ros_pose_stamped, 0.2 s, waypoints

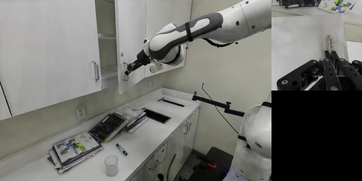R 611 86 602, 73 22 -65, -29 96 -1, 9. Camera 28 595 760, 67 -66 -33, -70 -71 0
pose: {position: {x: 0.6108, y: 0.0857, z: 0.6022}, orientation: {x: -0.134, y: 0.898, z: 0.058, w: 0.415}}
gripper: {position: 0.0091}

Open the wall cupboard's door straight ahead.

pose: {position: {x: 0.5232, y: 0.0168, z: 0.6011}, orientation: {x: -0.174, y: 0.889, z: 0.082, w: 0.416}}
gripper: {position: 0.0000}
